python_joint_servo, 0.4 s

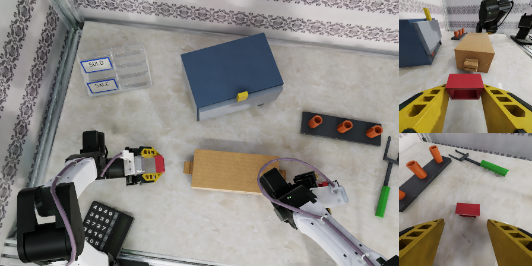R joints 38 104 56 -51 48 108, 286 -242 52, 37 -66 -66, -90 -43 -8, 69. L joints 14 110 47 -29 76 93, 301 218 58, 23 -94 -26, -97 -24 0, 46. Camera 188 83 946, 24 3 -97, 13 -99 0
right.servo_j([0.660, 1.815, 0.984, -0.891, 0.833, 1.886])
right.gripper.move(0.069)
left.servo_j([0.249, 1.918, 0.815, -0.502, 1.318, 1.619])
left.gripper.move(0.046)

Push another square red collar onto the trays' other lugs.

right.servo_j([0.598, 1.914, 1.009, -0.878, 0.833, 1.894])
left.gripper.move(0.000)
